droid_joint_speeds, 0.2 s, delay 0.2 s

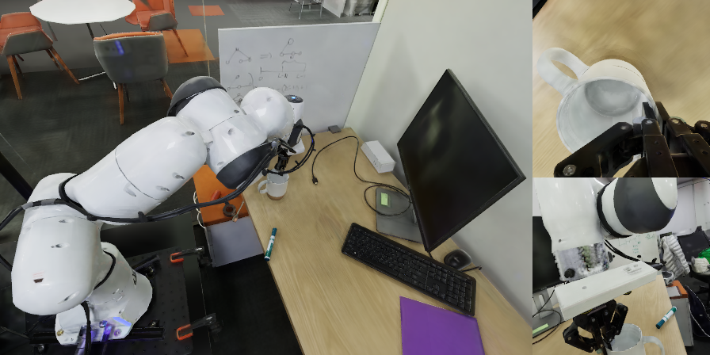R joints 4 56 34 -89 -40 132 95, 587 362 99, 0 -1 -100, 67 74 -1, 7. Camera 230 -324 892, 27 62 -74, 95 -31 8

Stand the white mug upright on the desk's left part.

[-0.05, 0.01, 0.04, -0.03, -0.01, 0.04, -0.01, 0.70]
